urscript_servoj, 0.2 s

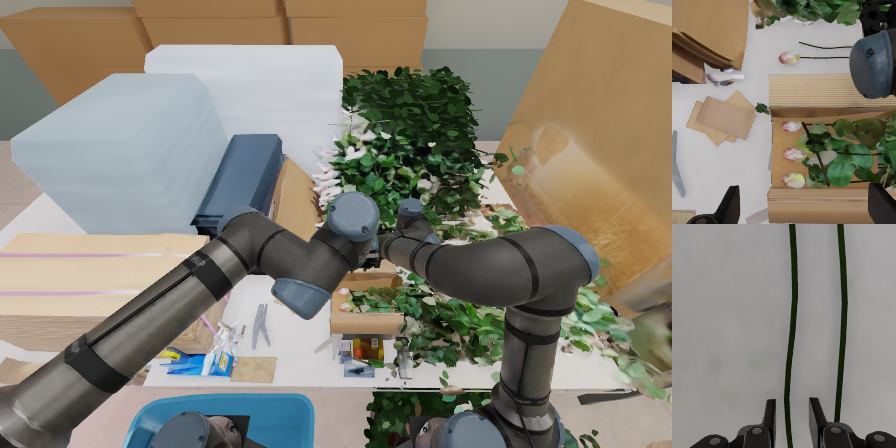R joints -74 -118 -104 -47 90 -73, 605 -268 14, 0 -1 -100, 100 -2 0, 25. L joints -127 -79 -100 -76 102 -37, 332 -45 374, 34 1 -94, 1 -100 0, 87. Camera -54 -23 947, 68 1 -73, 1 -100 0
servoj([-1.2862, -2.0680, -1.8172, -0.8278, 1.5659, -1.2765]) # right
rq_move(182) # right
servoj([-2.2210, -1.3703, -1.7399, -1.3272, 1.7835, -0.6422]) # left
rq_move(2) # left

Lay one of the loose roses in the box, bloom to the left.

rq_move(241) # right
rq_move(0) # left
